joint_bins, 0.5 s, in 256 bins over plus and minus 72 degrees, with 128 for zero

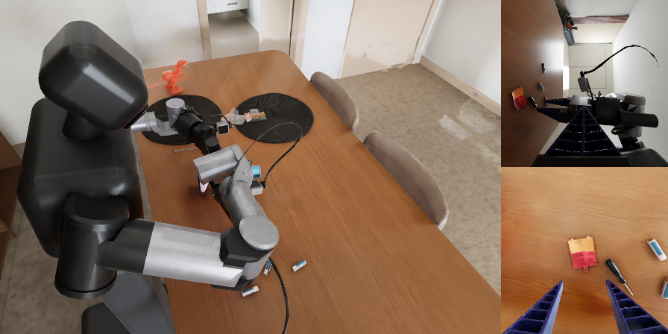R joints -75 -35 70 -112 -63 89 -8, 304 -26 86, 17 3 -99, 18 -98 0, 62. L joints 5 40 5 -101 131 65 93, 333 151 216, 42 -91 0, 0 0 100, 0. Camera 147 -581 931, 24 65 -72, 93 -36 -1

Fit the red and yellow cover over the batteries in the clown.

130 129 133 133 132 121 119 156 128 128 128 128 128 128 128 0
